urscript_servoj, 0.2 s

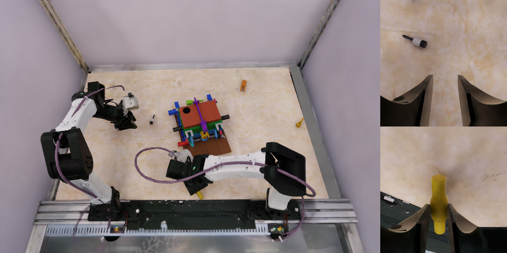R joints 77 97 61 -44 13 44, 83 -10 36, 24 12 -96, 51 -86 1, 22. L joints 7 97 72 -57 49 80, 337 240 118, 19 -73 -65, -97 -25 -1, 33. Camera -159 -17 945, 49 3 -87, 0 -100 -3
servoj([1.3360, 1.6994, 1.0641, -0.7654, 0.2283, 0.7725]) # right
rq_move(191) # right
servoj([0.1249, 1.6872, 1.2551, -0.9923, 0.8530, 1.3925]) # left
rq_move(159) # left

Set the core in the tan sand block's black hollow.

servoj([1.3432, 1.6559, 1.0974, -0.8195, 0.2290, 0.7706]) # right
rq_move(255) # right
rq_move(156) # left
